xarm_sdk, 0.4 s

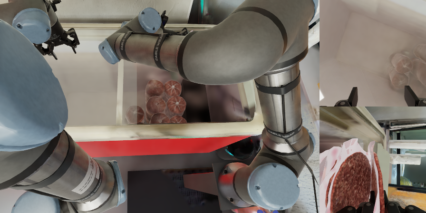R 597 -211 53, 8 -94 -34, 3 -34 94, 12. L 536 321 87, -1 1 -100, 35 -94 -1, 70. Camera 56 41 722, 35 -10 -93, -10 -99 7
right.set_servo_cartesian([597.4, -211.4, 53.0, 109.8, 0.2, 5.1])
right.set_gripper_position(118)
left.set_servo_cartesian([535.8, 320.9, 86.8, -179.1, 0.4, 20.4])
left.set_gripper_position(684)

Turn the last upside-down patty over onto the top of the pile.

right.set_servo_cartesian([596.8, -201.0, 48.3, 120.9, -0.1, 5.1])
right.set_gripper_position(252)
left.set_servo_cartesian([535.9, 321.0, 87.1, -179.1, 0.3, 20.4])
left.set_gripper_position(683)
